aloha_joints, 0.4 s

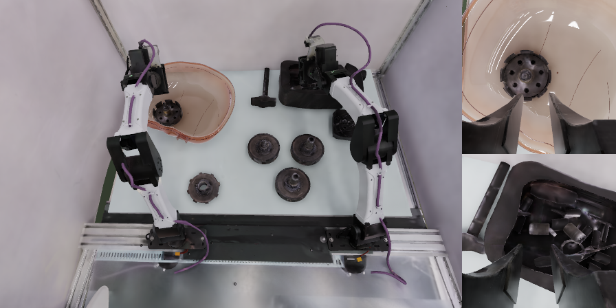R joints 12 130 113 -17 -1 -1, 609 -169 157, 82 21 -54, 24 -97 0, 34. L joints 9 111 103 -35 4 2, 511 380 210, 73 5 -68, 9 -100 2, 31. Camera -156 64 950, 46 6 -88, 2 -100 -6
[0.152, 1.940, 1.796, -0.616, 0.063, 0.034, 0.36, 0.202, 2.262, 1.978, -0.295, -0.024, -0.019, 0.39]

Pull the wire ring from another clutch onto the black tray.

[0.084, 1.780, 1.475, -0.412, 0.292, 0.133, 0.37, 0.261, 2.010, 1.618, -0.184, -0.117, -0.091, 0.39]
